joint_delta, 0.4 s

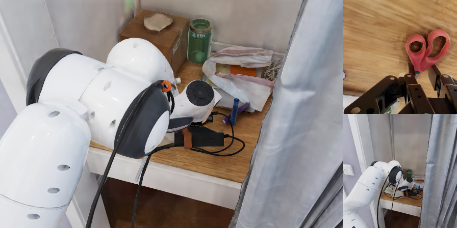R joints -2 47 11 -103 45 171 -74, 716 82 15, 38 27 -88, -58 82 0, 26. Camera 59 -275 877, 56 37 -74, 55 -83 0

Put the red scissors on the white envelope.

R511470484485496485519474
